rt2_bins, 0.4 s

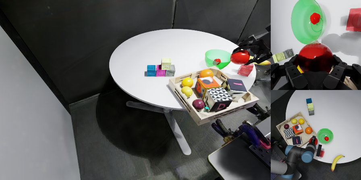R 455 -164 141, 47 34 -82, -67 -46 -58, 76. Camera 126 542 548, 66 -23 -71, -41 -91 -8

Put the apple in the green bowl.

0 144 123 123 120 156 131 145
